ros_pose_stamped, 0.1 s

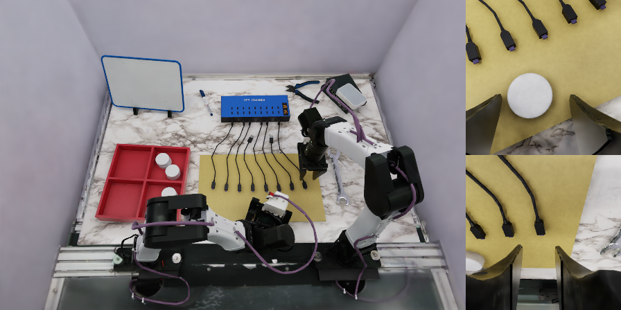R 261 -214 65, 6 1 -100, 1 -100 -1, 36. L 148 -81 29, 84 -34 -43, -38 -92 -2, 76. Camera -162 41 962, 49 0 -87, -1 -100 0
right_pose: {position: {x: 0.2613, y: -0.2136, z: 0.0652}, orientation: {x: -1.000, y: -0.005, z: -0.030, w: 0.004}}
right_gripper: {position: 0.0364}
left_pose: {position: {x: 0.1483, y: -0.0808, z: 0.0289}, orientation: {x: 0.829, y: -0.171, z: 0.524, w: 0.095}}
left_gripper: {position: 0.0757}

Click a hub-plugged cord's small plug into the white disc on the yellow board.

right_pose: {position: {x: 0.2565, y: -0.2143, z: 0.0670}, orientation: {x: -1.000, y: -0.005, z: -0.025, w: 0.002}}
left_pose: {position: {x: 0.1501, y: -0.0795, z: 0.0314}, orientation: {x: 0.827, y: -0.163, z: 0.530, w: 0.093}}
left_gripper: {position: 0.0763}
